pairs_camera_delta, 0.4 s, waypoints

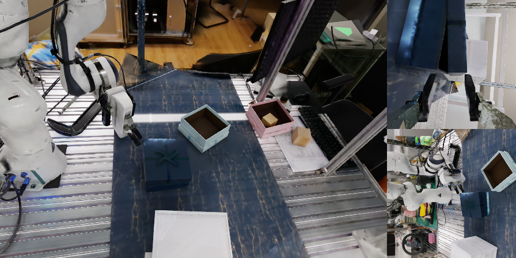R -193 34 835, 59 75 -29, 30 -54 -79, 36. Camera 773, 15 -65 -74

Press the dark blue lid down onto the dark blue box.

position x=+10 y=-35 z=-33 rotation rx=+16.3 ry=-8.4 rz=+10.5 grip=+1
